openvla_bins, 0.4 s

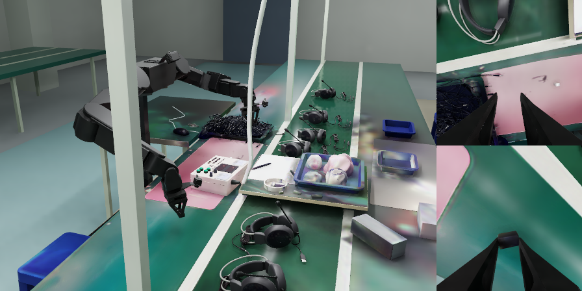R -140 236 1542, 18 90 39, 34 31 -89, 35. L 182 -122 2242, 23 95 21, -50 30 -81, 40. Camera 812, 0 -94 -34

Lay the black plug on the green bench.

125 137 128 126 128 128 76 128 128 128 128 128 128 101
